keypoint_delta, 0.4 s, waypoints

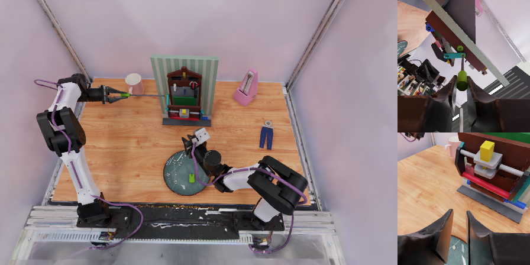R -34 759 418, -55 -1 83, 83 1 55, 19. L -307 712 600, 91 30 30, 0 -70 72, 15. Camera 917, 2 86 50, 100 -2 0

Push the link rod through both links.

R500500500496500498504500503 L502494496491526499489506520
